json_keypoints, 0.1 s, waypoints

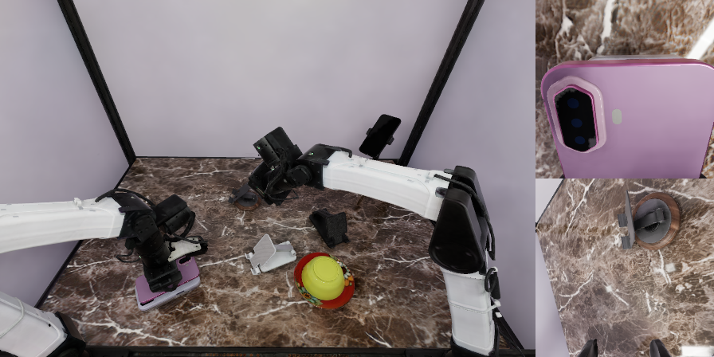R 365 32 182, 52 45 -73, -30 -70 -65, 34. L 185 252 48, 4 -1 -100, -87 -50 -3, 71. Camera -144 5 660, 76 0 -65, 0 -100 1
{"right": {"points": [302.5, -21.9, 269.5, 373.1, 50.8, 199.8, 356.7, 13.2, 164.8]}, "left": {"points": [180.8, 253.1, 167.7, 145.8, 229.6, 46.5, 224.8, 275.2, 49.2]}}

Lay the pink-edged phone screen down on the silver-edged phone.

{"right": {"points": [287.4, 20.1, 235.3, 390.2, 71.5, 191.4, 379.3, 33.8, 154.8]}, "left": {"points": [178.0, 256.7, 163.3, 155.6, 244.3, 43.4, 199.1, 269.3, 43.2]}}
